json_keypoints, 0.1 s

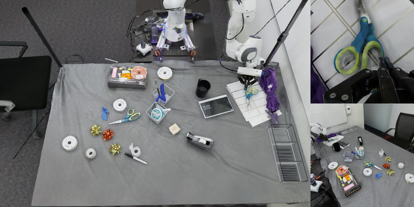R 416 452 25, 46 6 -88, -38 -89 -26, 5. Camera 1221 -157 1392, -45 1 -89, 1 100 0
{"arm": {"points": [360.6, 445.2, 131.0, 421.0, 463.4, 28.1, 411.4, 441.0, 21.6]}}

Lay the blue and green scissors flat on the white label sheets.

{"arm": {"points": [360.3, 443.6, 132.3, 419.6, 460.4, 28.8, 411.3, 441.0, 23.2]}}
